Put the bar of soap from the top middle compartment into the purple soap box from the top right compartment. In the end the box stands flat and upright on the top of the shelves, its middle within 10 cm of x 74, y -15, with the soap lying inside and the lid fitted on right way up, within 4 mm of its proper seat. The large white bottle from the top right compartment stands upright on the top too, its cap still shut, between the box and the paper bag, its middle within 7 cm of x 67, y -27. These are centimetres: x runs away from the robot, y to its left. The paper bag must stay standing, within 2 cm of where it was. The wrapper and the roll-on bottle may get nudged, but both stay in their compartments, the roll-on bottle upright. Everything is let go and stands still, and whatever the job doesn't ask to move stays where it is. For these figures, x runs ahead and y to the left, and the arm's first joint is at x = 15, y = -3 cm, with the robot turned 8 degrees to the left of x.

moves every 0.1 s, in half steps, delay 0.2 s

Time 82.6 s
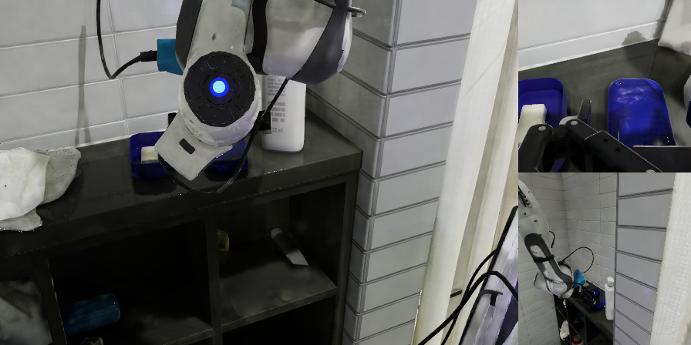C530 R484597454494555584600502506088e522458364

R511498489493502495500
R510498491493502495500
R507496492495500496500
R506496496
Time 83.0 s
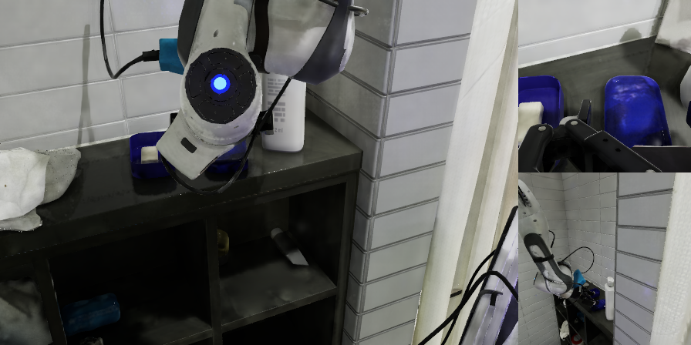C530 R485597454495556583600501506088e523458364

R505498498
hold
hold
hold
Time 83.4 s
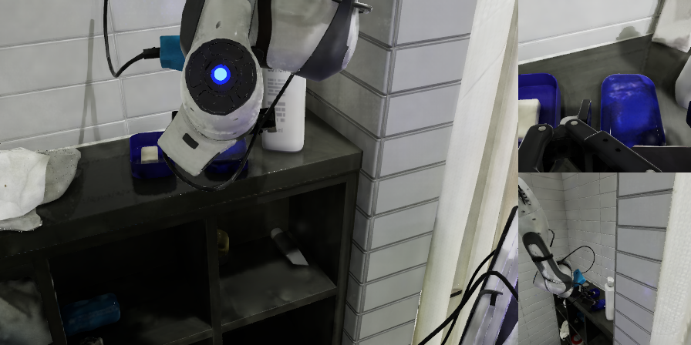C530 R486596453495557582600500506088e524457364

hold
hold
hold
hold
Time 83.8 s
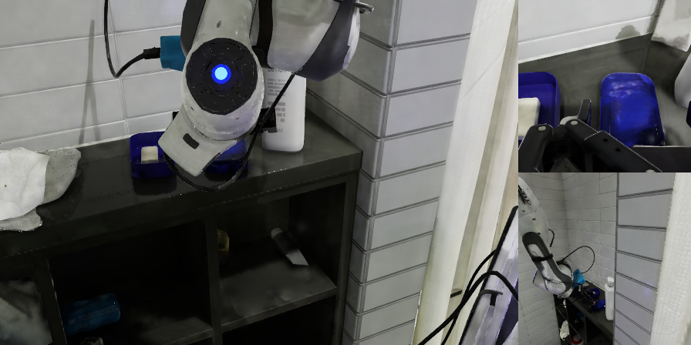C530 R486596453495558582600500506088e524457364

R499514513
R498526521
R497528523
R494538526
R489542526
R486542524
R485536522
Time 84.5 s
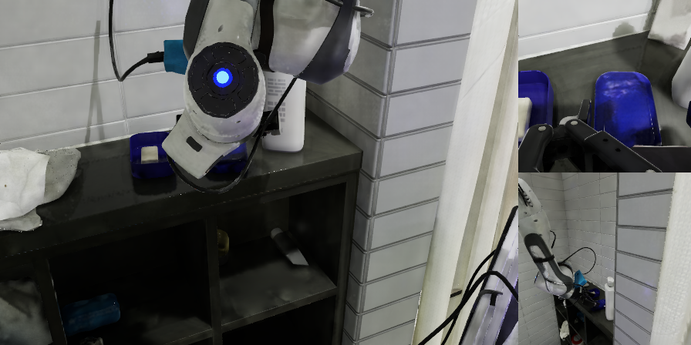C530 R488598454497558581600499505088e523458365

R484534519502496505500
R484530517502496505500
R484530517502496505500
R487530516502498505500
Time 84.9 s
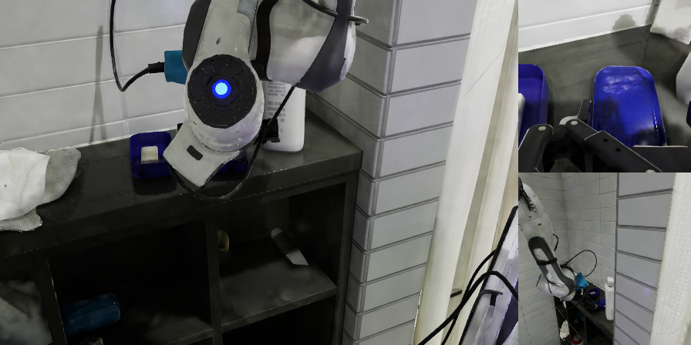C530 R487602455497558581600498505088e521461367

R485530516502498505500
R485524516502498505500
R485520516502498505500
R485514516504498506500
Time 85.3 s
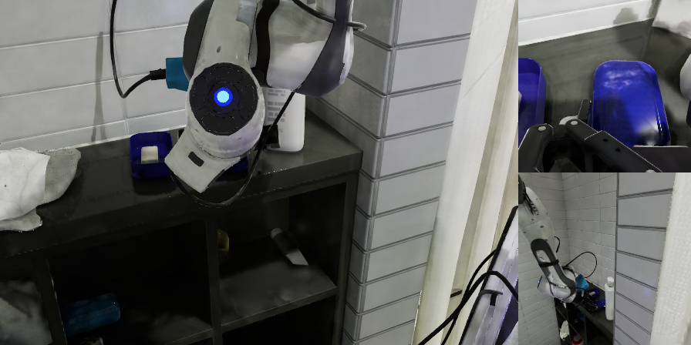C530 R487605455497559581600498505088e520462368

R486512514504498506500
R486510514505496504500
R488510514505496504500
R490510513
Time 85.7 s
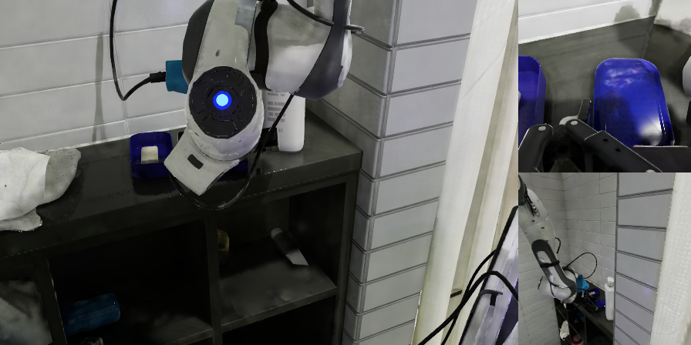C530 R487606456497559581600498505088e519463369

R494508509
R496504505
hold
hold
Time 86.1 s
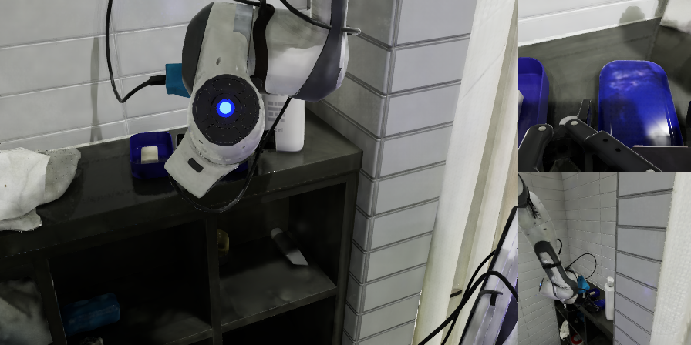C530 R486607457495557582600500507088e518465370

R501496498
R501496498
R501496498
R501496498
R501496498
R501496498
R501496498
R501496498
R501496498
R501496498
R501496498
R501496498
R503498497
R503498497
R503500497498500499460
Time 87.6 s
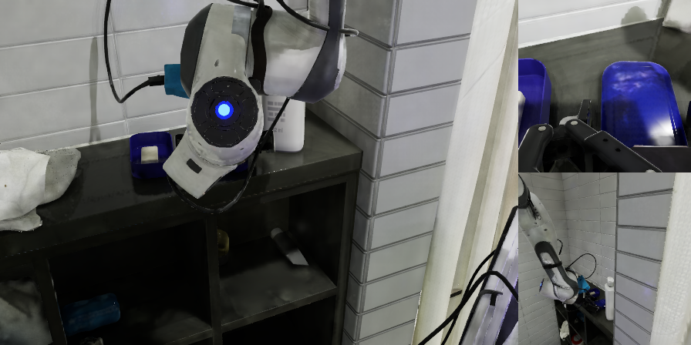C530 R485607458494557582600500507088e518465370

R503500497498500499460
R503500497498500499460
R503500497498500499460
R503500497498500499460
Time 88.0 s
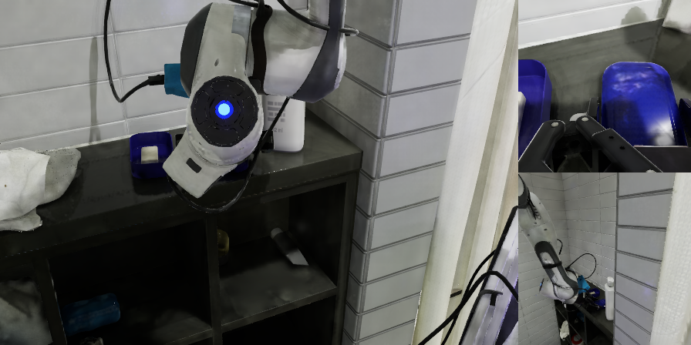C530 R485607458494557582600500507073e518465370

R503500499498500499460
R500500500498500499460
hold
hold
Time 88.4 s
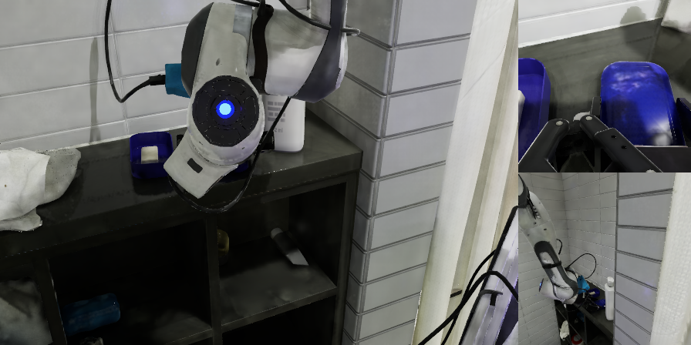C530 R486607457494557582600500507071e518465370

hold
hold
R501486503
R501472503
R495452502
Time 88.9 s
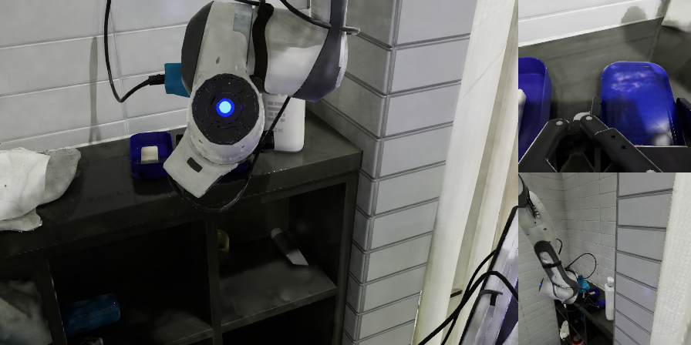C530 R485607457494558581600500507071e518464370

R492438499
R487436495
R486438492
R490458492
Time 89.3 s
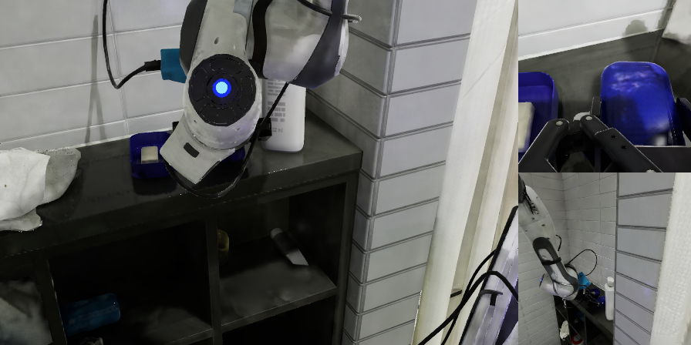C530 R484601458494558581600500507071e521462368

R497478490
R501494492
R503502493
R503504493
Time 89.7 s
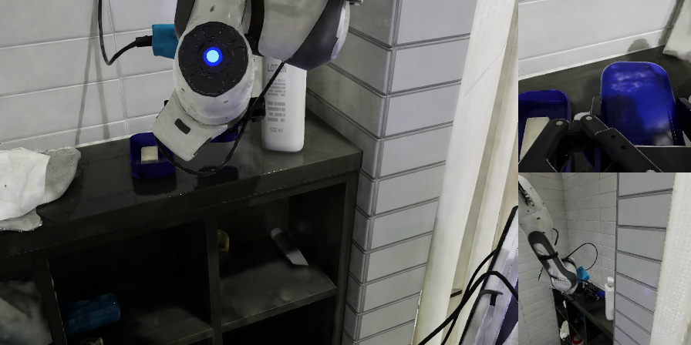C530 R482594458494558581600501508071e524458366

R502502494
R500502496
hold
hold
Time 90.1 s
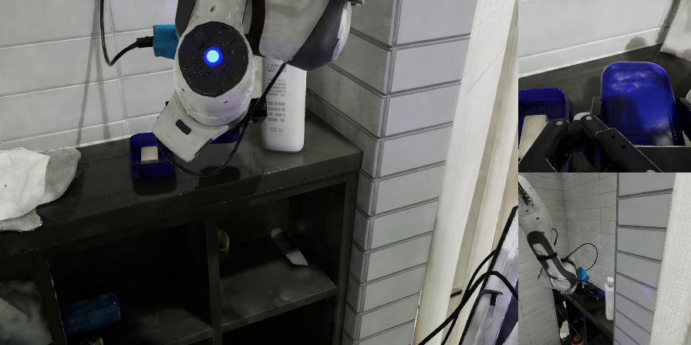C530 R483594457494558581600500507071e524457365

hold
hold
hold
hold
